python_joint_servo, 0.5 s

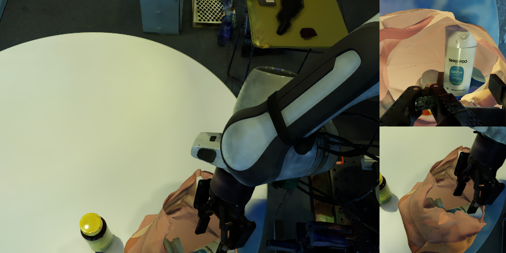R joints 29 3 -13 -149 80 153 -89, 451 172 78, 24 54 -81, -58 75 33, 61. Camera 473 395 815, 4 -54 -84, -100 -7 0
arm.servo_j([0.508, 0.049, -0.236, -2.609, 1.395, 2.673, -1.560])
arm.gripper.move(0.061)

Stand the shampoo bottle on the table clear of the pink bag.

arm.servo_j([0.521, 0.240, -0.196, -2.500, 1.656, 2.672, -1.777])
arm.gripper.move(0.060)
